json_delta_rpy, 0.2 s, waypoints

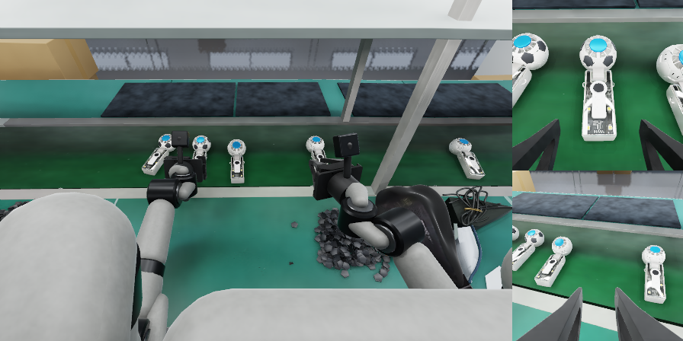R 489 -87 202, 92 30 -25, 29 -95 -5, 26. L 619 255 81, 89 0 -46, 0 -100 0, 65. Base. Camera 61 60 615, 70 0 -72, 0 -100 1

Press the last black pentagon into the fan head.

{"right": {"position": {"x": 0.0, "y": 0.1, "z": -0.2}, "rotation": {"roll": 0.1, "pitch": 0.0, "yaw": 0.0}, "grip": 0.31}, "left": {"position": {"x": -1.1, "y": -0.3, "z": -1.9}, "rotation": {"roll": 0.0, "pitch": 0.2, "yaw": 0.0}}}
